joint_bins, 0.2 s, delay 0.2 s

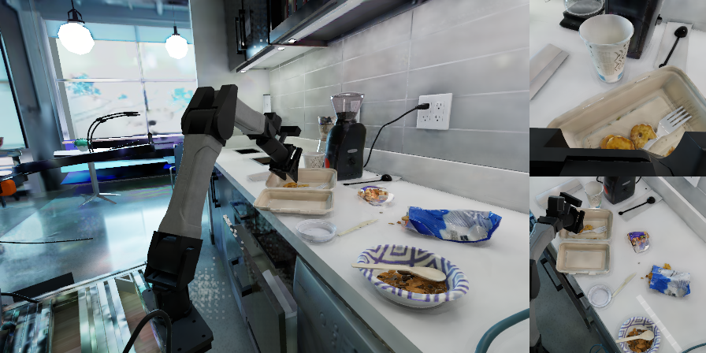R joints 29 121 103 -22 17 14, 509 239 50, 77 10 -63, 13 -99 1, 50. Camera -103 -444 283, 58 78 -23, 80 -60 -4

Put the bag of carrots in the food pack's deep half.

121 127 132 129 131 129 172
